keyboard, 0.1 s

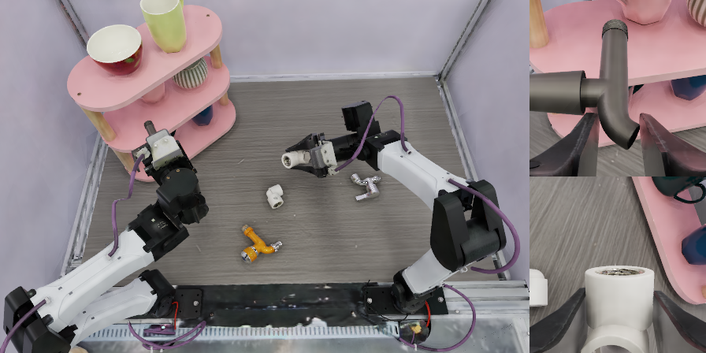R 47 762 468, -96 26 -11, -26 -64 73, 37. L -243 663 431, -50 1 87, 87 -7 50, 24. Camera 955, -3 88 48, 100 3 0

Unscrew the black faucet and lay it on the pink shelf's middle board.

R> x37 L> x24
